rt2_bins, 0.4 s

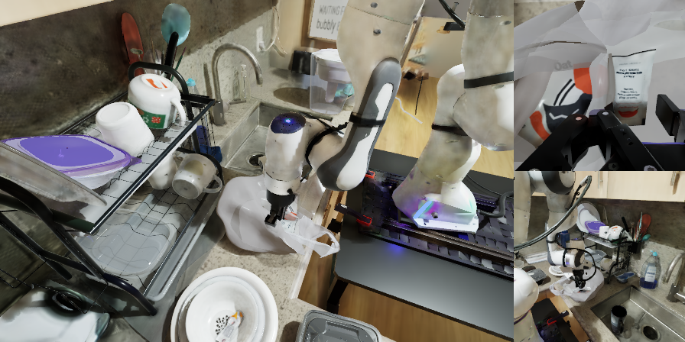R 381 203 175, 0 0 -100, 11 99 0, 47. Camera 291 636 797, 25 -68 -69, -94 -34 0

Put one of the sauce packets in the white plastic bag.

0 128 128 128 128 128 128 122
